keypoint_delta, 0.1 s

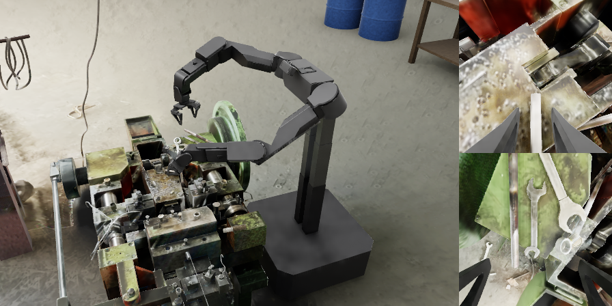R -216 1031 1816, 13 99 -11, -65 0 -76, 99. L -284 1165 1548, -62 76 17, 26 -1 97, 36. Camera 1155, 0 56 83, 100 0 0

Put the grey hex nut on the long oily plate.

R500500500503500504497500497 L502470494495498496497498505
